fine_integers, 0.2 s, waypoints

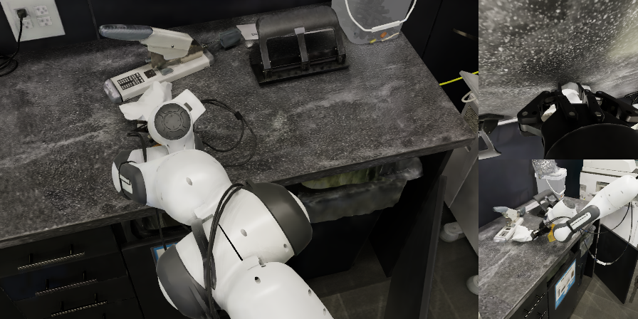R 859 -84 25, 63 -15 -77, 43 89 18, 37. Camera -7 204 1036, 53 -31 -79, -51 -86 0
85928,-8366,2486,6196,23621,185,3711

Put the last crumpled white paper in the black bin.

85430,-8320,5317,6203,23658,156,37
